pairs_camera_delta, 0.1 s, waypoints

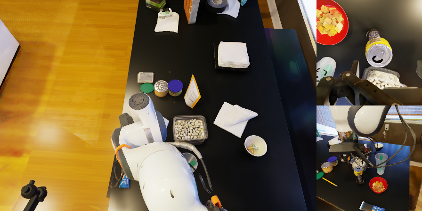R -34 131 982, 8 43 90, -31 -84 43, 87. Camera 1138, 0 -46 -89

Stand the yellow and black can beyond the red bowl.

position x=-7 y=-9 z=-36 rotation rx=+0.1 ry=+0.3 rz=+0.3 grip=+1
